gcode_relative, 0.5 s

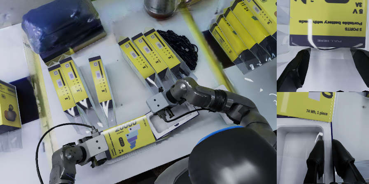R 223 10 40, -10 60 -79, 99 16 0, 11. L 166 226 32, 1 -49 -87, -100 -5 1, 65. Camera 90 117 762, 29 -11 -95, -35 -94 0

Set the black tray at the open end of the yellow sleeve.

T1 G91 G1 X0.8 Y-0.8 Z0.6 A0.4 B0.1 C-0.6 S4.5
T2 G91 G1 X3.0 Y-0.1 Z-0.3 A0.0 B0.1 C-0.5 S65.6
